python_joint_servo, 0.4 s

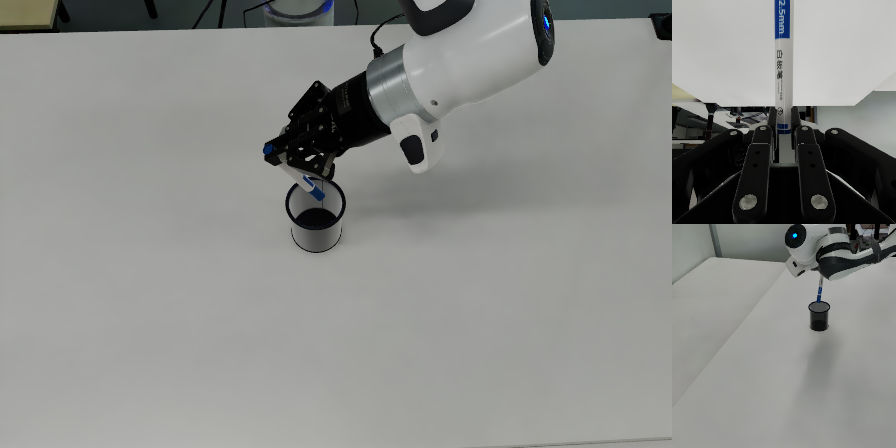R joints 19 31 4 -70 -49 83 -69, 676 38 243, 3 -77 -64, 100 4 -1, 15. Camera 1066 116 852, -43 0 -90, -3 100 2
arm.servo_j([0.324, 0.549, 0.064, -1.220, -0.850, 1.444, -1.196])
arm.gripper.move(0.015)

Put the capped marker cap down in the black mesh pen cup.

arm.servo_j([0.323, 0.572, 0.070, -1.307, -0.845, 1.511, -1.110])
arm.gripper.move(0.000)
